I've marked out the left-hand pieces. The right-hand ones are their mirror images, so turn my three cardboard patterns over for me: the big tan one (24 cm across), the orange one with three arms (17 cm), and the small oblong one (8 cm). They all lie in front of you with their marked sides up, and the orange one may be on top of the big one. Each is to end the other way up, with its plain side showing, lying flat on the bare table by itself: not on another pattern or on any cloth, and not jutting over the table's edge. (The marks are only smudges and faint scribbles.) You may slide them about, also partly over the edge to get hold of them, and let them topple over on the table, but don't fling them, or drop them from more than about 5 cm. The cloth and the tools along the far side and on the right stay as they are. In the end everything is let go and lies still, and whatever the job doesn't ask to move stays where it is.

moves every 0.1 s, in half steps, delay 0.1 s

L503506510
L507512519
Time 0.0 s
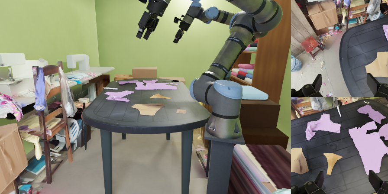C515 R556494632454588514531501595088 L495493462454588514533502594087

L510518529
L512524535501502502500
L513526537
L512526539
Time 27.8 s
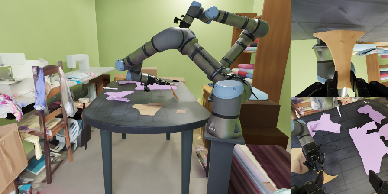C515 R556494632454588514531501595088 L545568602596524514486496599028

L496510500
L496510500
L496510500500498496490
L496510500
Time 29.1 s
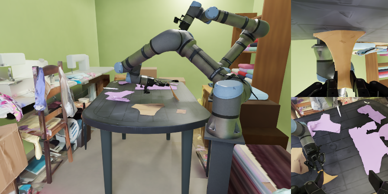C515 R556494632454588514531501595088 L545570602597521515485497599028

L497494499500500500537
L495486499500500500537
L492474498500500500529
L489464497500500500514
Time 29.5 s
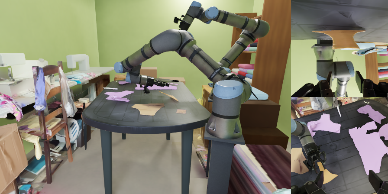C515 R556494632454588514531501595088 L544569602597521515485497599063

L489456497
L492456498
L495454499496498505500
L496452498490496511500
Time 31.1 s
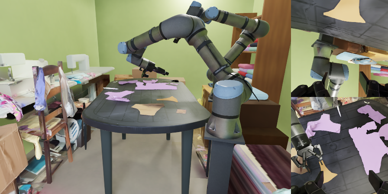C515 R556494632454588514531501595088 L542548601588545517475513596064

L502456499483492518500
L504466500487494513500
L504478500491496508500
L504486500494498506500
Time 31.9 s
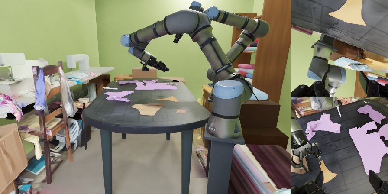C515 R556494632454588514531501595088 L542543601583554516470519594064

L502500499
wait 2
L503504498
L509510492493502500500
L517522482485502502500
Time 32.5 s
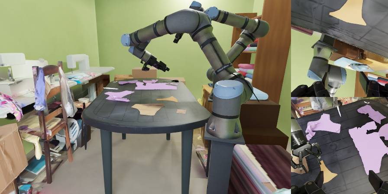C515 R556494632454588514531501595088 L542543601583554515470519594064

L529536471474504504500
L540552457463504508500
L549566442453504512500
L557578428444504515500
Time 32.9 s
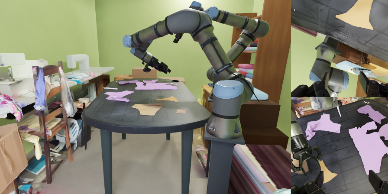C515 R556494632454588514531501595088 L546548597582557507471529591064

L560588414436504522500
L562598402428502527500
L560602391423502535500
L559606382421500543500
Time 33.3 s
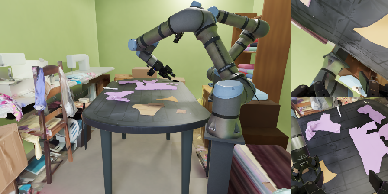C515 R556494632454588514531501595088 L555560585575565486468553578064

L553606375419498552500
L547606369419498559500
L537602365421496567500
L527596364424494572500
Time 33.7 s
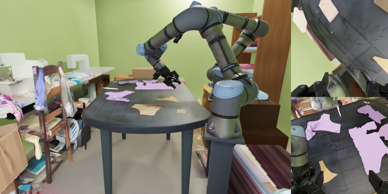C515 R556494632454588514531501595088 L560572571562571466456567560064

L519590365430492578500
L510580370438492582500
L503572374444492585500
L496562381451492588500
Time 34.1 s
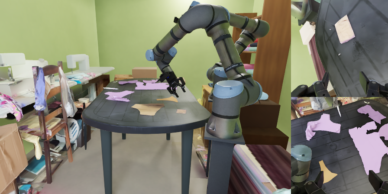C515 R556494632454588514531501595088 L563583553536574444430561537064

L489554390458492589500
L484546400467494588500
L481536411474494584500
L480528421481496580500
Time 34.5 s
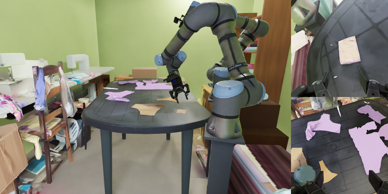C515 R556494632454588514531501595088 L562589541513573433413540527064

L480522433488496573500
L481516441492498563500
L484512454495498554500
L485508464496498544500
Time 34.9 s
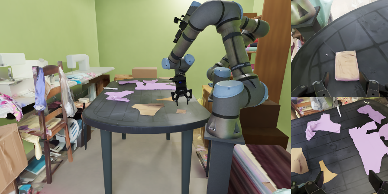C515 R556494632454588514531501595088 L559591533493570429404514524064

L490504476498498532500
L493502485498500520500
L495502491500500512500
L498500497
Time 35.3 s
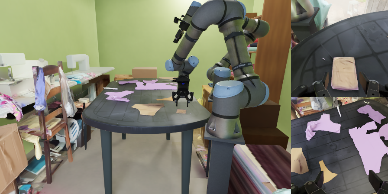C515 R556494632454588514531501595088 L558592530484568429403502524064

hold
hold
hold
hold
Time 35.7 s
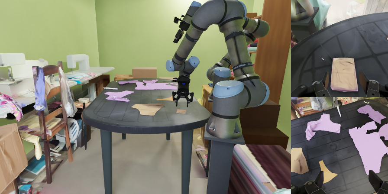C515 R556494632454588514531501595088 L558592530483568429403501524064

hold
L498506501
L499510503
L498514504500498500500
L498516504
L498516504
L499516505
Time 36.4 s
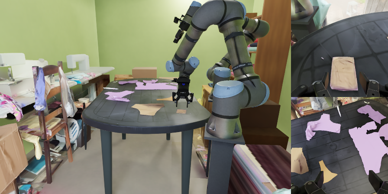C515 R556494632454588514531501595088 L558593530483568429403501524064

L499512505
L499512503
L499510503
L499510503
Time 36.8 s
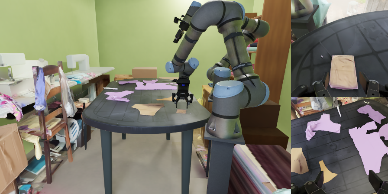C515 R556494632454588514531501595088 L558595531483568429403501523064

L500510500
L500510500
L500512500
L500512500
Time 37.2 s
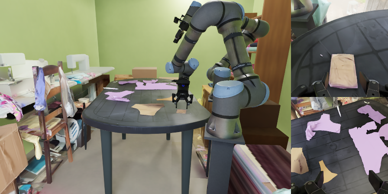C515 R556494632454588514531501595088 L558596531483568429403500523064

L502512499
L502510499
L502510499
L502510499
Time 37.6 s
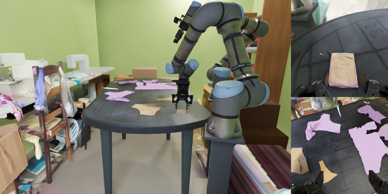C515 R556494632454588514531501595088 L558597531483568429403500523064

L502510499
L502510499
L501510497
L501508497
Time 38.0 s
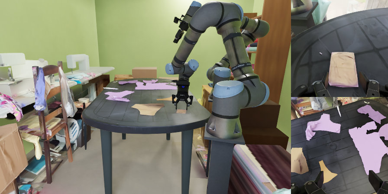C515 R556494632454588514531501595088 L558597531483568429403500523064

L499506498
L500504500
hold
hold
L500502500
L500504500
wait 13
L500502500
L500498500
hold
hold
hold
hold
L500498500500498500479
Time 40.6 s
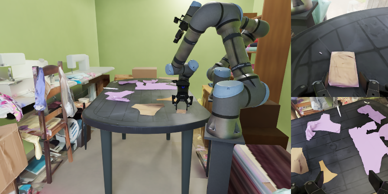C515 R556494632454588514531501595088 L558598531484568429403501523064

L500498500500498500479
L500498500500498500479
hold
L501496502500500500488
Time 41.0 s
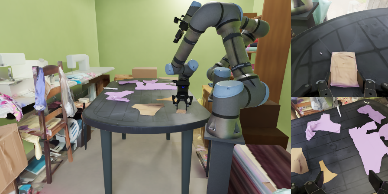C515 R556494632454588514531501595088 L558598531484568428403501523055

L501496502500500500488
L500496504500500500488
L502496503
L499498503
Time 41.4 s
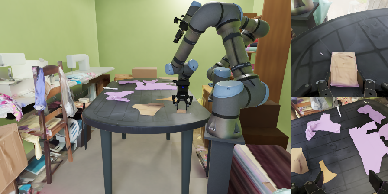C515 R556494632454588514531501595088 L558597531484568428403501522055

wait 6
L500494500
L500488500
L503482501504502495490
L504476500506504491490
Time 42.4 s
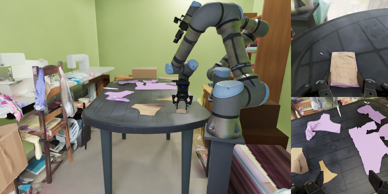C515 R556494632454588514531501595088 L558596531484568429403501523055

L506470499513508483490
L508468498518512475490
L510466497526516466490
L511466495532520460490
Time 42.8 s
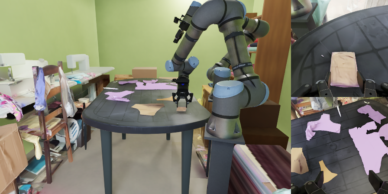C515 R556494632454588514531501595088 L558593532487573433404507527055

L514466496536522455490
L516466495536524452490
L519468496538526451490
L519468496540526450490
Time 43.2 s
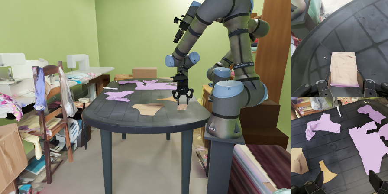C515 R556494632454588514531501595088 L560588531496584446410520537055

L520470495540526450490
L520472495540526450490
L520474495540526450490
L521474496540526450490
